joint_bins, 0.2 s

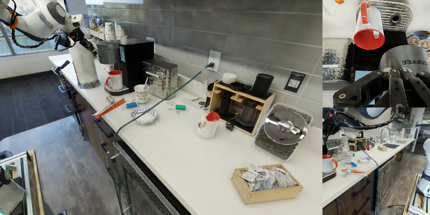R joints 42 4 0 -112 -33 143 56, 552 427 290, 58 10 -81, -13 99 3, 0. Camera 248 -580 519, 54 66 -53, 78 -63 2

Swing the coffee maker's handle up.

132 138 129 136 77 138 169 0
